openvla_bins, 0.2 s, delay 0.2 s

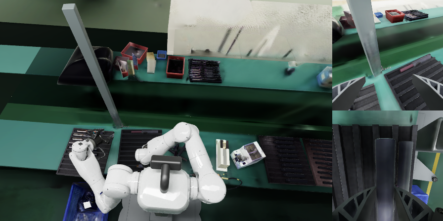R -139 396 1340, -2 52 85, 1 85 -52, 26. L -400 151 1290, 36 -32 88, 90 38 -22, 90. Camera 1423, 2 -52 -85

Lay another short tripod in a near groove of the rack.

127 133 136 128 128 128 0 128 128 128 128 128 128 255
